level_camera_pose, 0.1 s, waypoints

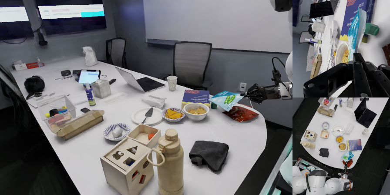R 513 446 864, -77 31 56, 39 92 3, 2. Camera 592, -4 43 90, 100 9 0
R628612466423531556539592503002

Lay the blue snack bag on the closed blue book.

R622607473423531555539592504002
